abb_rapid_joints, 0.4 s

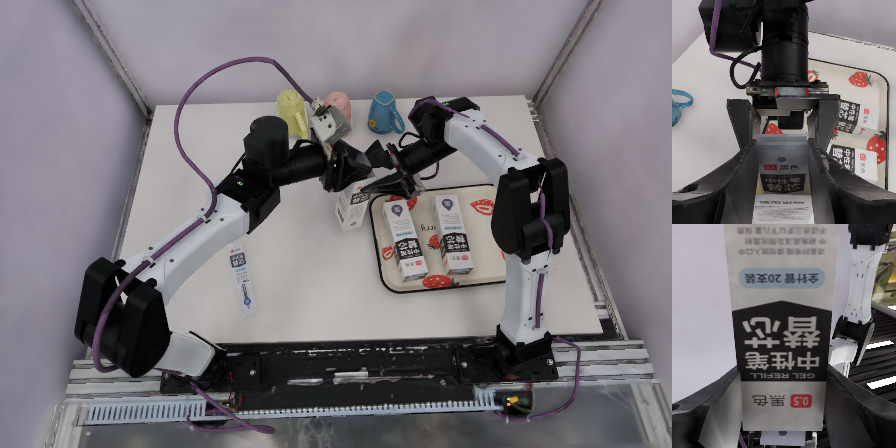R joints 17 123 104 -74 -67 87, 334 -18 228, -31 87 -38, -94 -34 0, 54. L joints -31 85 63 12 37 5, 333 -15 289, 35 -93 -14, -93 -35 3, 34. Camera -115 39 907, 46 0 -89, -3 -100 -1
T_ROB_R: MoveAbsJ [17.1,122.6,103.7,-73.7,-67.3,86.7], vmax, fine, tool0;
T_ROB_R: g_MoveTo 54.2;
T_ROB_L: MoveAbsJ [-31.3,85.3,63.4,12.1,37.3,5.2], vmax, fine, tool0;
T_ROB_L: g_MoveTo 33.8;

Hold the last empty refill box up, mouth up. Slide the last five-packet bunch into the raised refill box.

T_ROB_R: MoveAbsJ [17.1,122.6,103.7,-73.6,-67.4,86.7], vmax, fine, tool0;
T_ROB_R: g_MoveTo 43.6;
T_ROB_L: MoveAbsJ [-30.8,84.3,62.3,14.6,38.9,5.0], vmax, fine, tool0;
T_ROB_L: g_MoveTo 23.6;
